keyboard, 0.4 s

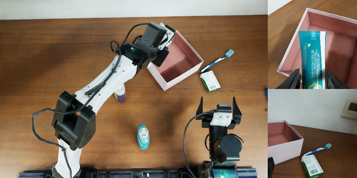R 280 727 249, 13 5 99, 96 -24 -11, 98. L 92 727 457, 38 73 57, 81 4 -59, 30. Camera 920, -1 93 37, 100 1 0

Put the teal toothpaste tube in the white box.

L> d45 f19 w11 e8 x20
